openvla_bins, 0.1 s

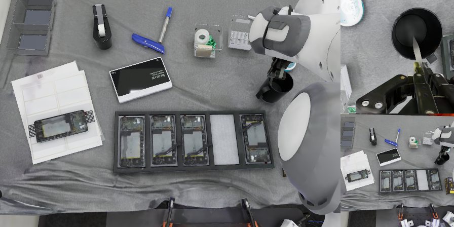R 315 -124 877, -2 38 93, -22 90 -37, 8. Camera 899, 7 -35 -93

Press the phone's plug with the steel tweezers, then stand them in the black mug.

128 128 128 128 128 128 91
